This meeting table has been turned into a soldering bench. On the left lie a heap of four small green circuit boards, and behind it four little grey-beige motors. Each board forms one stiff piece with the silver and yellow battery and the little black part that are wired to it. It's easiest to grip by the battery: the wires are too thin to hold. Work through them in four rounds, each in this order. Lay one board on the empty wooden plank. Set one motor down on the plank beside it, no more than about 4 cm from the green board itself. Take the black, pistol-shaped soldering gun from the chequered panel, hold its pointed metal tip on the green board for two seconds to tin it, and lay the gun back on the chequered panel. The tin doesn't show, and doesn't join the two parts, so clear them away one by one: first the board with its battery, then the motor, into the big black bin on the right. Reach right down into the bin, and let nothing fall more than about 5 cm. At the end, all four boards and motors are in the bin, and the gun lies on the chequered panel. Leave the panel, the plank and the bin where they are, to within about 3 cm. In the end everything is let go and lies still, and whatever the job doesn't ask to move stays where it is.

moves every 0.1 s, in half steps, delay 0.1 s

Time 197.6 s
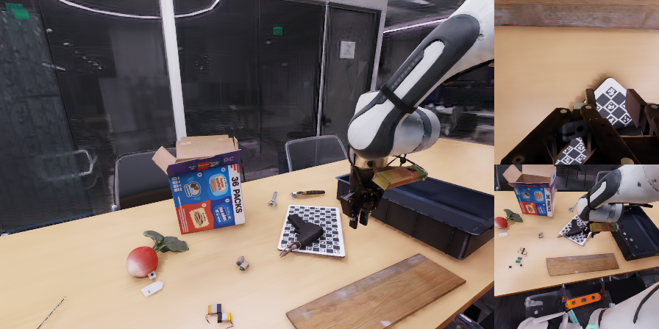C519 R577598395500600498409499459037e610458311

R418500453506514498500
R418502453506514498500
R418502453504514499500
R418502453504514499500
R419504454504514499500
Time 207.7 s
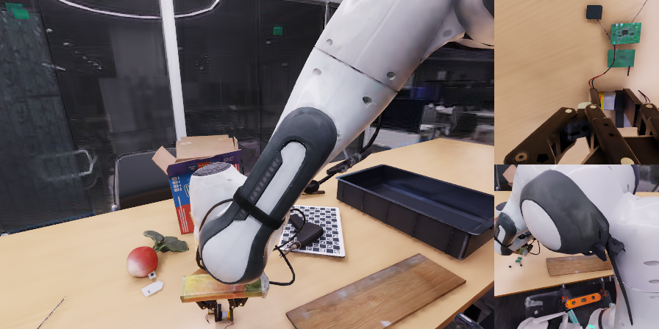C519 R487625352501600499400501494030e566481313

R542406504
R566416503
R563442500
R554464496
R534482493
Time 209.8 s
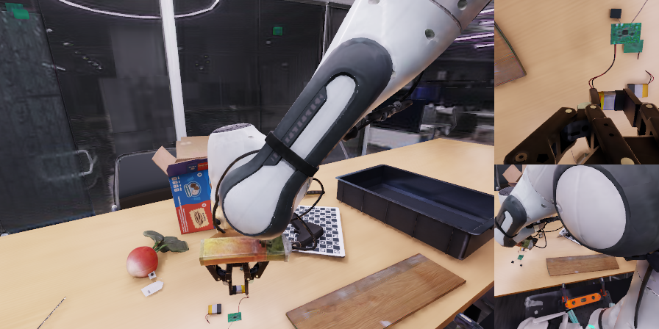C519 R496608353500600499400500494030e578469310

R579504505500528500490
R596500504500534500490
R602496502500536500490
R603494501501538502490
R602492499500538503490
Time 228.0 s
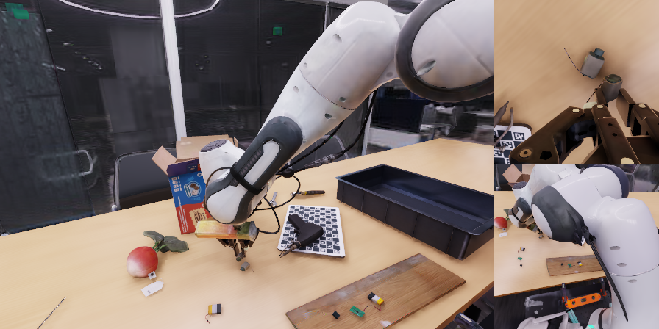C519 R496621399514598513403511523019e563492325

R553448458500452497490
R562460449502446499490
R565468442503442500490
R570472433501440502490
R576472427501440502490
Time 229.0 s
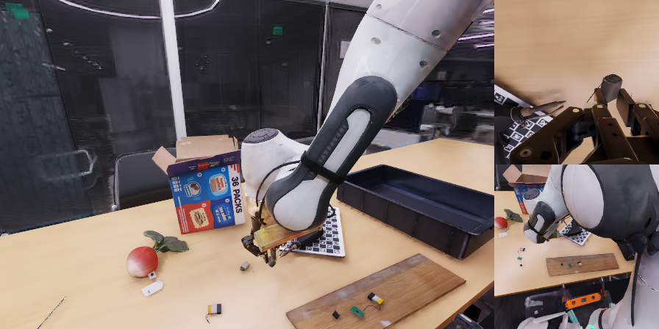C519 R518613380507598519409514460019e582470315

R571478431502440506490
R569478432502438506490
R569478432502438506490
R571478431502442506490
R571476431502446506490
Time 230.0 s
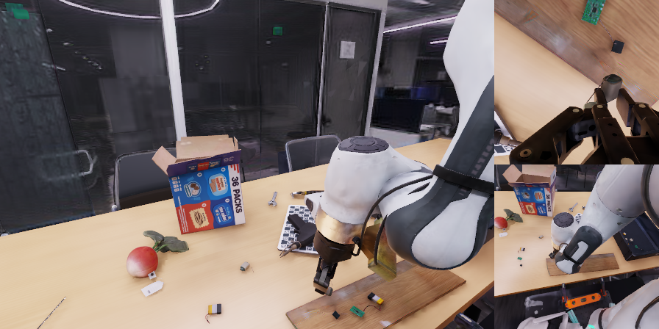C519 R545613356493599515455511411019e601459307

R549492448505440507490
R540500460505442507490
R534504469503444508490
R522512482503460508490
R511518492502474506490
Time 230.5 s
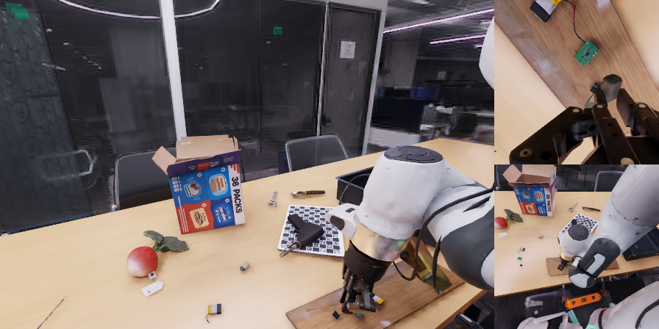C519 R553615347488599513484511402019e604458306

R502522499503486505490
R493524500503492505490
R487522499503494505490
R487520499502494503490
R491518504502496503490
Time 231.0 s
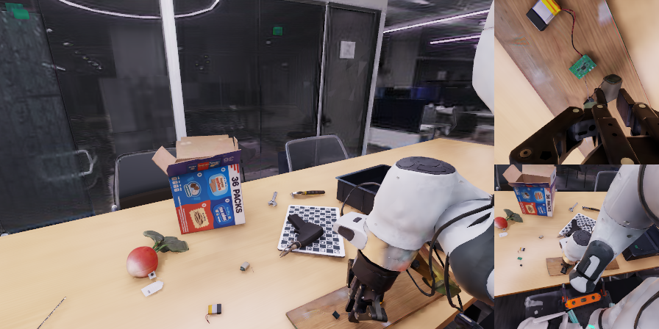C519 R555620346487598512491510401019e600460308

R491512511
R488510514503498505490
R485508513503498505490
R485504513503498505490
R483500514503496505490
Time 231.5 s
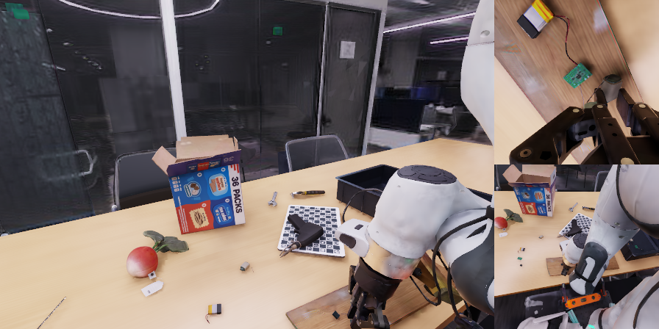C519 R556623345487599511491510401019e595461310

R483496514503496505490
R482494515503496505490
R483494514503498505490
R486496512
R490498507
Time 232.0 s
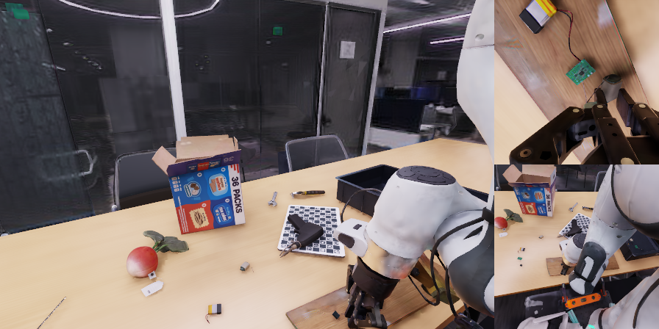C519 R555623346486598512492511401019e594462311

R495500503
hold
hold
hold
hold
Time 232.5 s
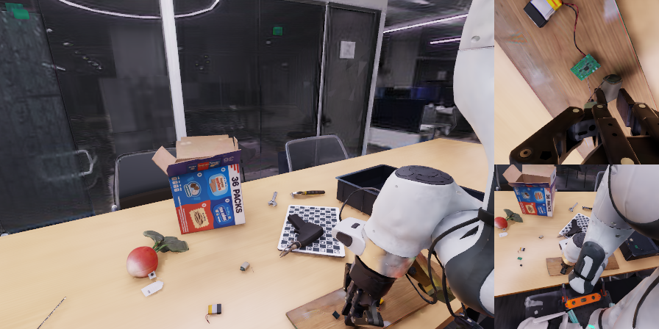C519 R554623347485598513492511401019e594462311

R500500497500498500515
R500498497500498500515
R500498497500500500515
R502498499500500500509
R505472497
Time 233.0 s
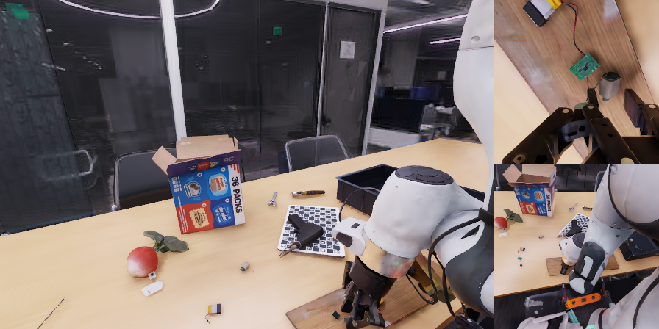C519 R554623347485598512492511401034e594462311

R508446494
R511426512499512498500
R515414531498524497500
R514420554499536496500
R509434565502540496500
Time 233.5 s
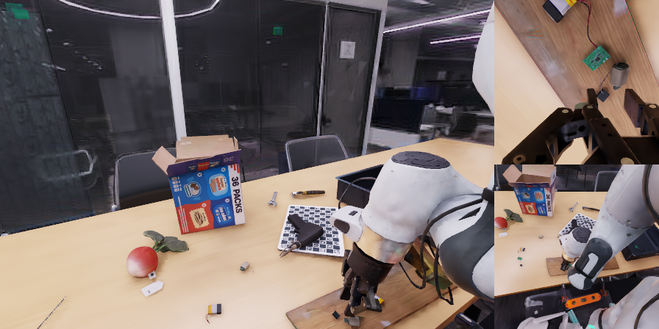C519 R554616351487598514488513402034e602459307

R501454575504540495500
R502470589507540493500
R500482598507538493500
R495490601507534493500
R493500601506534491500
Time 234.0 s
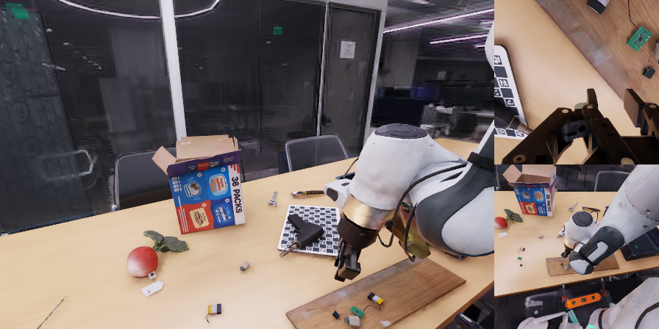C519 R554607367491597521465517408034e608457305

R493506601506536491500
R491510602506538491500
R492510603504540492500
R494512607501540494500
R494510607497542495500
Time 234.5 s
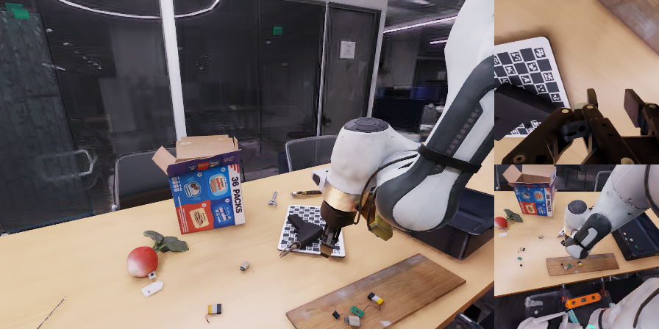C519 R552606383498597526450521416034e602460310

R490512605492542496500
R486512598488540496500
R482512596484538499500
R482514596480536499500
R481514594477536499500
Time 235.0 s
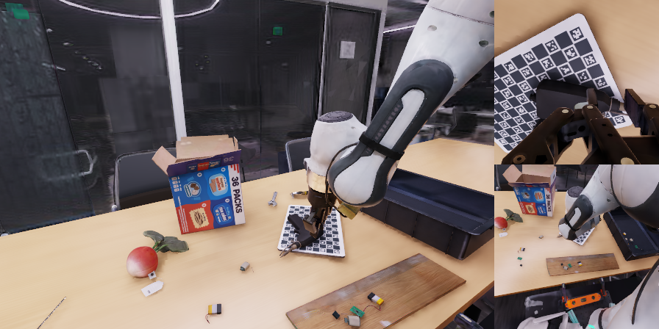C519 R551606403504597523430519431034e595464318

R479516595476536500500
R475516593473536500500
R473518590474536501500
R473520563478526501500
R473522556480522502500
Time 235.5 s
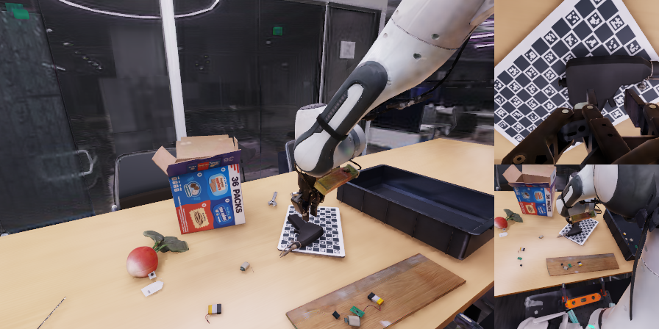C519 R551605421508599511417513446034e590472328

R473522546481522501500
R473518541481522501500
R475516534484520502500
R475516527487518502500
R477516519488518504500
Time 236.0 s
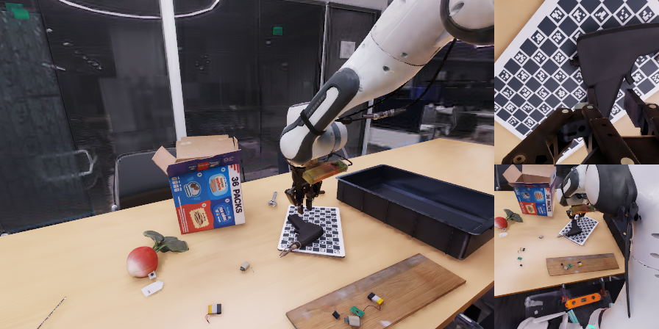C519 R550606432510599504412511455034e586479336

R478516513488516504500
R477514509488516504500
R479514508488516504500
R477514506490516502500
R479514505490514502500
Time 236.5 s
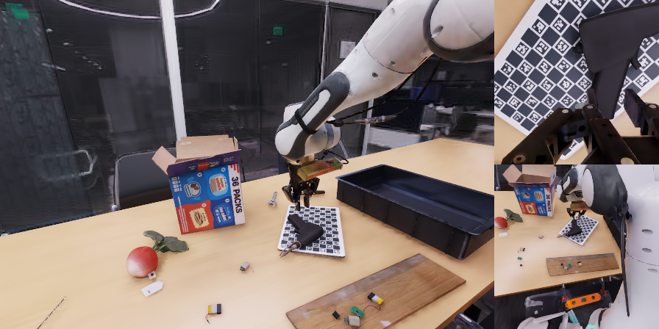C519 R549606437511599503409511459034e585483339

R481514501490512502500
R482514495490510502500
R483514490491510504500
R484514487491508504500
R484514484491508504500
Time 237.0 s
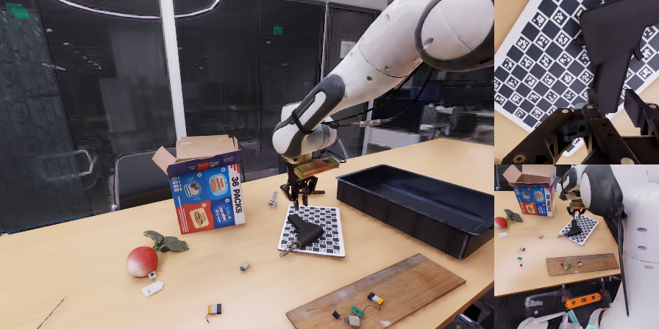C519 R548606439511599502409511461034e584485340

R486514483491508504500
R488512486491506504500
R491508491495504503500
R495504496
hold
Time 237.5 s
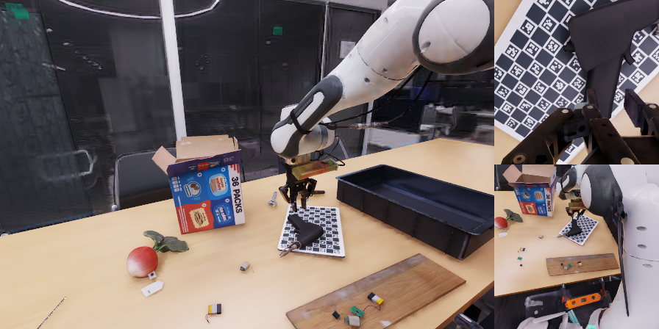C519 R547608437509600498407508464034e584486342

hold
hold
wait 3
R503526498500500500540
R504548495499500498540
R504552495500500500540
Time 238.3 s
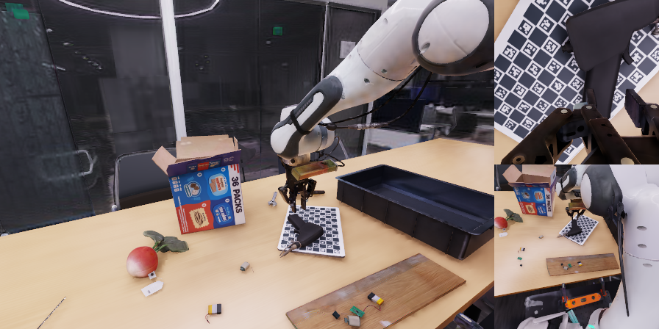C519 R546609436509600497407508464045e584487342

R504558499500500500535
R501556504504500502526
R501550509504500502517
R501544509504498502508
R500536507
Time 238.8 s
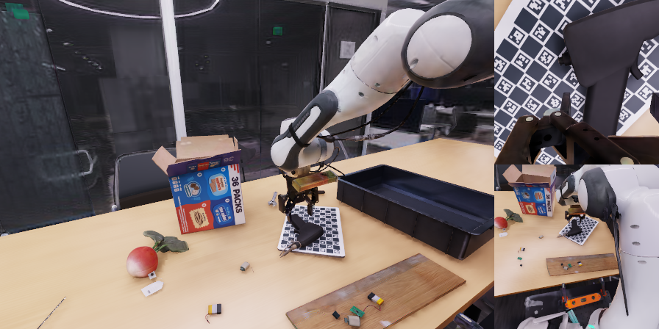C519 R548618435510599495407508464080e583490344

R497526510
R498522511505498504500
R496520512505498504500
R498522511505498504500
R498524511
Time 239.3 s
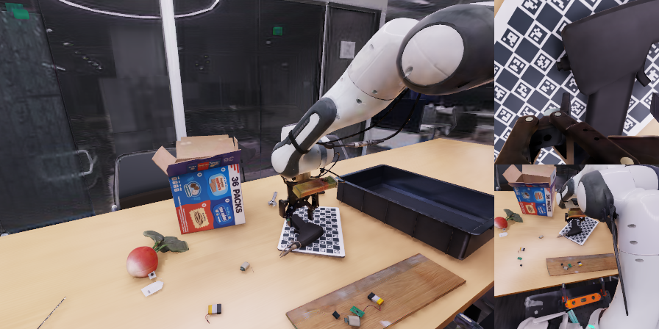C519 R548622435510599495407508464081e582492345

R497522510
R497516510
R497512510
R497508510
R498506511
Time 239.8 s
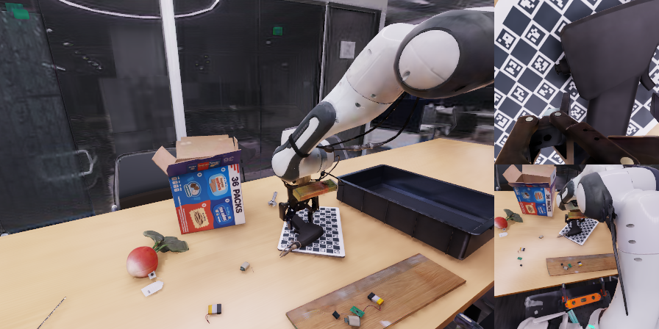C519 R548625435510599495407508464081e582494346

R497504510
R497506510
R497506507
R500504503
R501502502
hold
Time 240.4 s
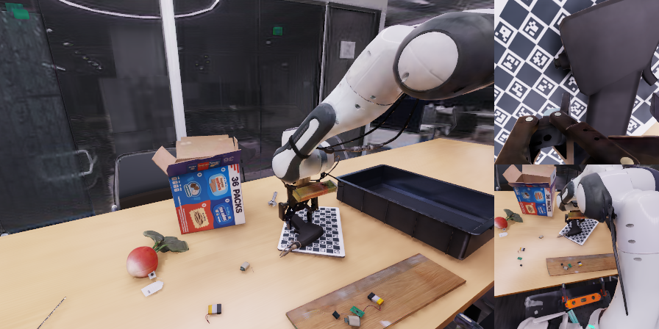C519 R548625436509600497407508464081e582494346

hold
hold
hold
hold
R500498497500500500460
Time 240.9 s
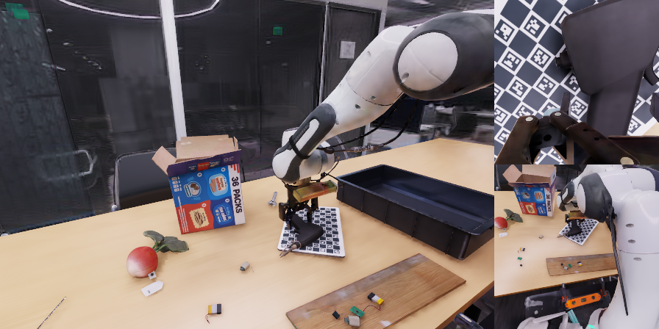C519 R548625436509600497407507463081e582494347

R500498497500500500460
R500498497500500500460
R500498497500500500460
R500498497500500500460
R500498497500500500460
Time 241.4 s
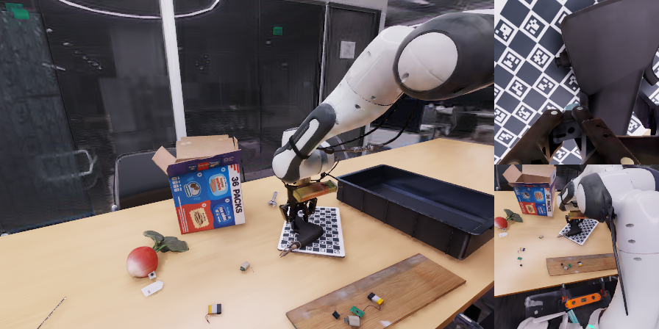C519 R548625436509600497407507463047e582494347

R500498497500500500460
R500498497500500500460
R500498497500500500460
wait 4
R500472497
R500444497
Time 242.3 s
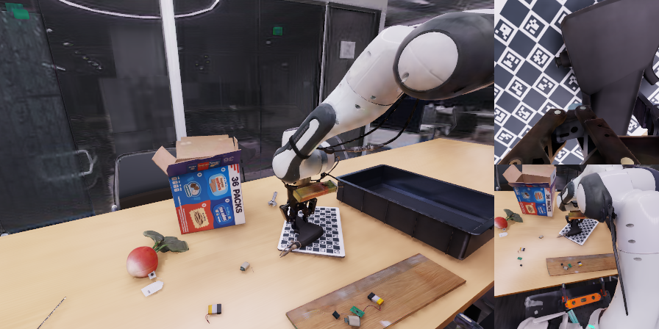C519 R548625436509600497407507463045e583493346

R508418490
R515398480
R530396459503500493490
R544400445506500488490
R558416430513500484490
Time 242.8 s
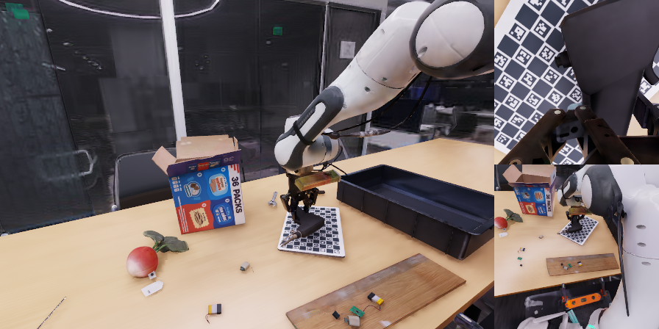C519 R549612434508600500407507463045e586485340

R562428422516502481490
R565440418520502483490
R565448415520502486490
R568454416518502487490
R569458417519504489490
